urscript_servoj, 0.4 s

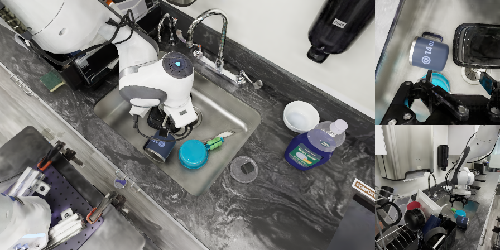R joints 11 32 -21 -128 42 149 20, 504 -88 19, -1 16 -99, 92 39 5, 88. Camera 247 -390 773, 34 29 -89, 64 -77 -1
servoj([0.1949, 0.5572, -0.3652, -2.2344, 0.7353, 2.6037, 0.3532])
rq_move(1)

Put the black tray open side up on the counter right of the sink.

servoj([0.1297, 0.7388, -0.4445, -1.9156, 0.8187, 2.1639, 1.1447])
rq_move(0)
